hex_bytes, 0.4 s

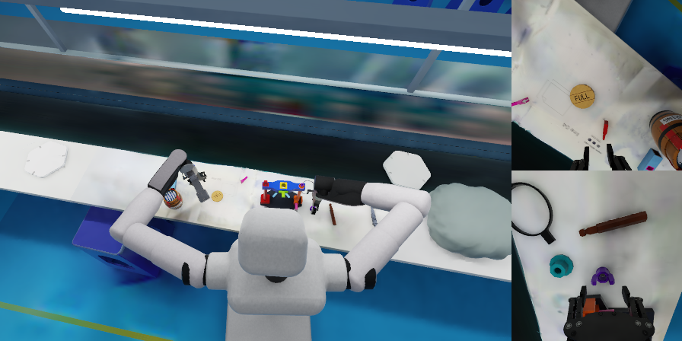R 248 1237 470, -2 100 3, -19 3 -98, 58. L -296 1188 577, 6 99 14, -87 12 -47, 29. Camera 1297, -2 88 47, 100 2 0

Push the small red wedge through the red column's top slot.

82B7FB82879083F70E2B27998C1A0D6F37299B09B8
